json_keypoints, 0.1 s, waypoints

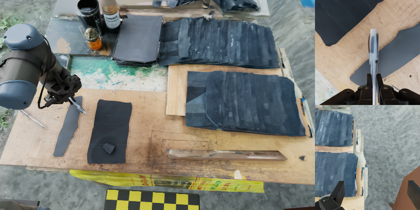R 381 -529 422, 49 0 -87, 1 -100 0, 87. L 411 355 48, -1 -1 -100, -77 64 0, 8. Camera 53 14 736, 45 4 -89, 5 -100 -2
{"right": {"points": [322.5, -529.1, 527.0, 380.5, -475.0, 422.2, 381.1, -582.2, 422.0]}, "left": {"points": [411.6, 356.3, 168.4, 400.0, 364.2, 48.4, 421.4, 346.6, 48.4]}}

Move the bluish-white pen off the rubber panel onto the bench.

{"left": {"points": [413.1, 474.1, 164.4, 403.6, 478.7, 44.5, 420.9, 468.6, 44.4]}}
